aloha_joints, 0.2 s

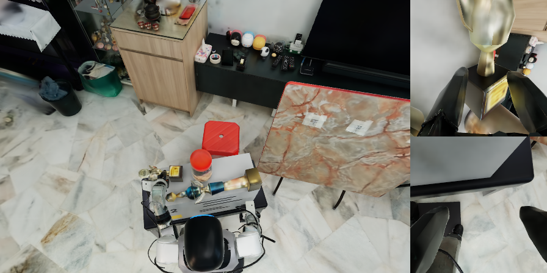R joints -13 -11 -9 78 -2 -3 7, 221 -247 142, 46 -8 -88, -2 -100 8, 76. L joints -21 5 19 -17 -98 15 86, 355 188 439, 70 -3 -72, 72 -5 70, 46. Camera -111 0 1526, 54 -2 -84, -7 -100 -2
[-0.371, 0.094, 0.327, -0.295, -1.707, 0.268, 1.496, 0.61, -0.234, -0.195, -0.166, 1.358, -0.036, -0.045, 0.123, 1.00]

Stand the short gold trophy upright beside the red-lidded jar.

[-0.414, 0.108, 0.325, -0.198, -1.690, 0.265, 1.476, 0.60, -0.234, -0.195, -0.166, 1.358, -0.036, -0.045, 0.123, 1.00]
